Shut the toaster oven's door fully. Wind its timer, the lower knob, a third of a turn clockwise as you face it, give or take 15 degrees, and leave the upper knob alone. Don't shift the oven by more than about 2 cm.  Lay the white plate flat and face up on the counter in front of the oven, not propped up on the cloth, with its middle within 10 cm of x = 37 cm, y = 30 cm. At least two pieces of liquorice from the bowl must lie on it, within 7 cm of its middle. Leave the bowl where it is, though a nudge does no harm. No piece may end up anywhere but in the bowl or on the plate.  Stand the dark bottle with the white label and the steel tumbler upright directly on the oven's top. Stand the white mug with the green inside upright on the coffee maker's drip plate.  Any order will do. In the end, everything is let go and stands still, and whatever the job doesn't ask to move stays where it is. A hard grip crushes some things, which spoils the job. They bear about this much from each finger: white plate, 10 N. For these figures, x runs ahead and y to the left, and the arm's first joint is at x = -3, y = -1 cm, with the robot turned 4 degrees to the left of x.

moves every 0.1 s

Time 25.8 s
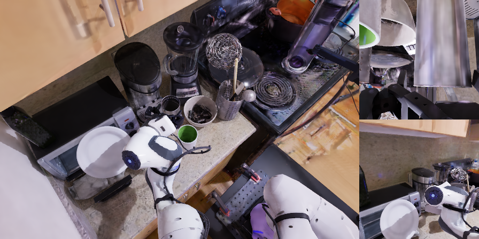C562 R491709374531550581406501535088e528642225

R499511514
R498510511
R498508510
R498508510
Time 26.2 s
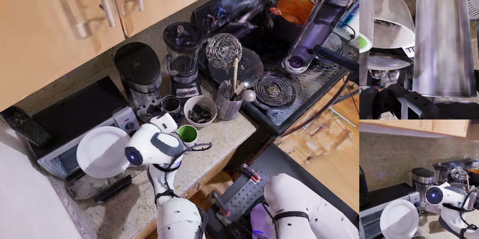C562 R492711377531550581406501535088e526643228

R498508510
R498508510
R497506508
R496505505
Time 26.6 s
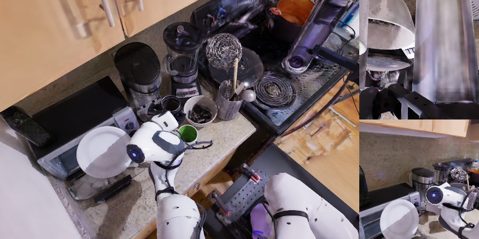C562 R493713379531550580406502535088e525643229

R495503503
R495503501
R496502501
R499502501
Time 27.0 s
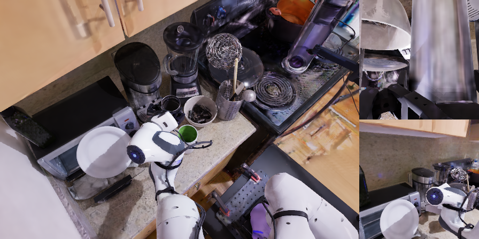C562 R492713380529550581406501533088e525644229

hold
hold
hold
hold
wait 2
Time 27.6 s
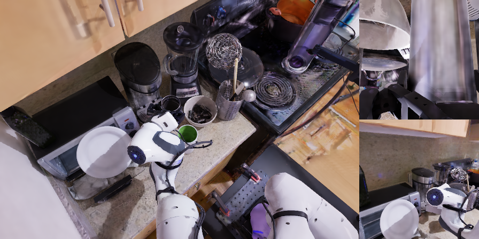C562 R492713380529549582406501533088e524645229

R501500499499501501460
R500500499499501501460
R500500499499500501460
R500500499499500501460
